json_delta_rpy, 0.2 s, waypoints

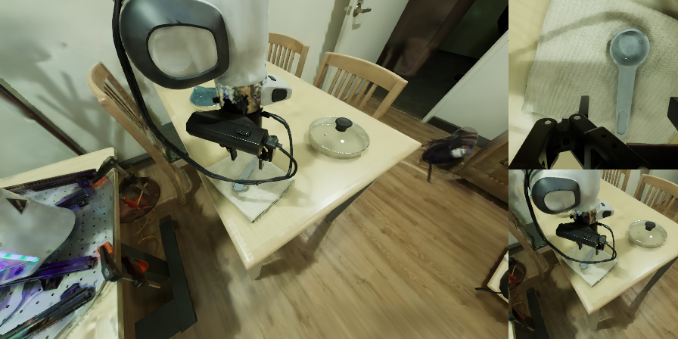R 519 -108 81, 2 -1 -100, -59 80 -2, 76. Camera 391 -364 405, 31 54 -78, 87 -50 0

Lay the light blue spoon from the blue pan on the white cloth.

{"arm": {"position": {"x": -3.7, "y": 3.2, "z": 48.5}, "rotation": {"roll": 1.3, "pitch": 0.4, "yaw": 0.1}, "grip": 0.99}}
